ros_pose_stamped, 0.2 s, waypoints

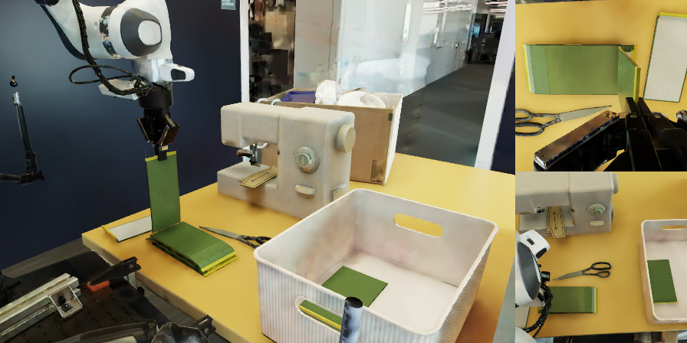R 483 237 225, 0 -1 -100, -10 99 -1, 4. Camera 73 -566 493, 63 70 -33, 75 -66 0
pose: {position: {x: 0.4826, y: 0.2367, z: 0.2254}, orientation: {x: 0.051, y: -0.999, z: 0.007, w: 0.002}}
gripper: {position: 0.0036}

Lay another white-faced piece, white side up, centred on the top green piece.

pose: {position: {x: 0.4881, y: 0.2448, z: 0.2274}, orientation: {x: 0.051, y: -0.999, z: -0.001, w: 0.003}}
gripper: {position: 0.0000}
